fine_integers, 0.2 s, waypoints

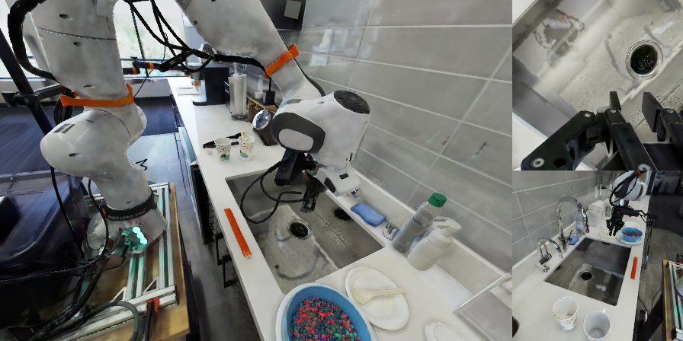R 481 -179 329, 8 22 -97, 66 72 22, 29. Camera 159 -518 746, 33 75 -57, 93 -37 5
48076,-17877,32888,-11087,-29100,-3727,2930

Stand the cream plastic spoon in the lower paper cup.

50192,-22860,31010,-10341,-29518,-3108,2956
